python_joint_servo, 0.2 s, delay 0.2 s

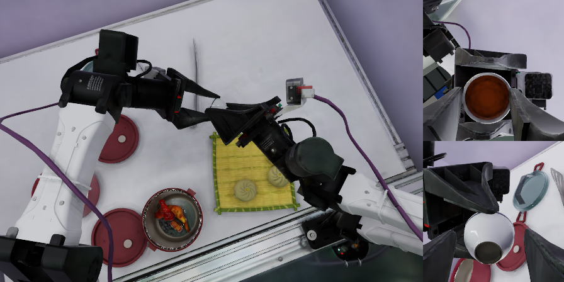R joints 38 69 27 47 17 50, 325 -81 250, 93 36 6, 27 -57 -78, 58. L joints -29 124 118 -58 55 -78, 342 -64 243, -18 -83 -52, 66 -50 56, 42. Camera 156 -4 755, 22 -8 -97, -34 -94 0
right.servo_j([0.661, 1.200, 0.467, 0.815, 0.294, 0.868])
right.gripper.move(0.058)
left.servo_j([-0.504, 2.169, 2.054, -1.005, 0.960, -1.364])
left.gripper.move(0.042)

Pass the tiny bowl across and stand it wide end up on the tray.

right.servo_j([0.690, 0.940, 0.394, 0.617, 0.312, 0.847])
left.servo_j([-0.504, 2.171, 2.056, -1.005, 0.960, -1.364])
left.gripper.move(0.029)
